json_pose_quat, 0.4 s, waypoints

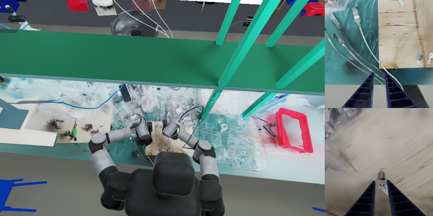R 419 -42 21, 15 -9 -98, -49 -87 1, 23. L 310 161 91, -8 -1 -100, 6 -100 0, 21. Camera 7 21 1367, 45 2 -89, 9 -100 2
{"right": {"position": [0.419, -0.042, 0.021], "rotation": [0.025, 0.964, -0.251, 0.084], "gripper": 0.023}, "left": {"position": [0.310, 0.161, 0.091], "rotation": [0.003, 0.999, 0.029, -0.042], "gripper": 0.021}}

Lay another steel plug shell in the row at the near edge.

{"right": {"rotation": [0.025, 0.964, -0.252, 0.084], "gripper": 0.000}, "left": {"gripper": 0.022}}
